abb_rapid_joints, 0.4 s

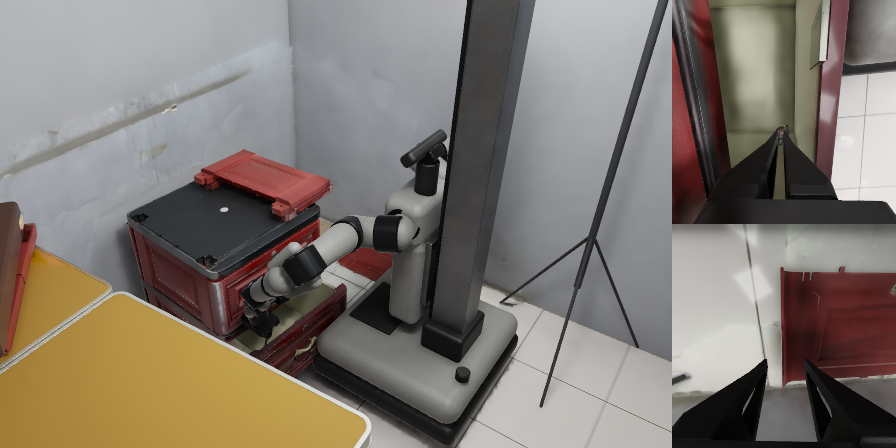R joints -21 84 -96 -98 -11 13 4, 52 -386 80, 9 1 -100, 100 -3 9, 44. L joints 9 110 -17 -127 11 -3 -43, 296 322 219, -2 -29 -96, -99 11 -1, 6. Camera -600 1236 1483, 48 -67 -56, -82 -58 0
T_ROB_R: MoveAbsJ [-21.0,84.2,-95.6,-98.3,-11.1,12.8,4.0], vmax, fine, tool0;
T_ROB_R: g_MoveTo 44.1;
T_ROB_L: MoveAbsJ [8.8,109.8,-16.6,-127.4,11.3,-2.7,-42.9], vmax, fine, tool0;
T_ROB_L: g_MoveTo 6.3;

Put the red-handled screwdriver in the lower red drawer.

T_ROB_R: g_MoveTo 45.4;
T_ROB_L: MoveAbsJ [11.4,106.7,-14.8,-126.0,9.4,-2.0,-44.2], vmax, fine, tool0;
T_ROB_L: g_MoveTo 23.9;
